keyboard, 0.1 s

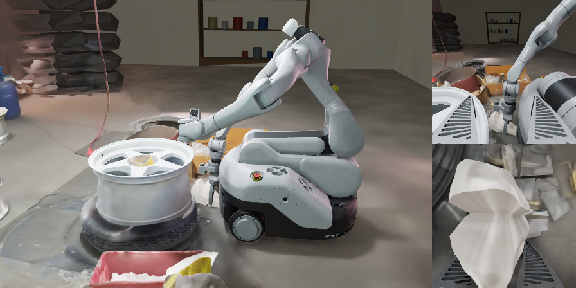R -13 1041 1935, -5 100 5, 34 -3 94, 91. L -67 560 1686, 13 34 93, 99 0 -14, 118. Camera 1073, 0 34 94, 100 0 0

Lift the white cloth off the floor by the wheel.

R> d1 L> z2
